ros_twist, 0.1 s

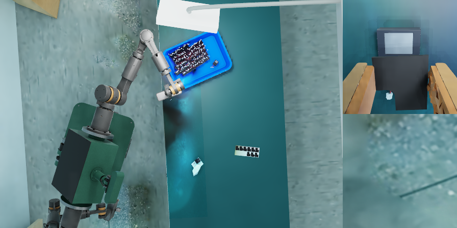R 307 -417 -416, 16 0 -99, 0 -100 0, 72. L 449 504 48, 0 0 -100, 79 61 0, 22. Base. Camera 509 452 1976, -1 -3 -100, 95 31 -2

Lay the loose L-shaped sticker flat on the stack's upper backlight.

right_twist: {linear: {x: 0.000, y: 0.000, z: 0.000}, angular: {x: 0.00, y: 0.00, z: 0.00}}
right_gripper: {position: 0.072}
left_twist: {linear: {x: 0.006, y: 0.004, z: -0.039}, angular: {x: 0.00, y: 0.00, z: 0.00}}
left_gripper: {position: 0.019}
cmd_vel: {linear: {x: 0.000, y: 0.000}, angular: {z: 0.00}}
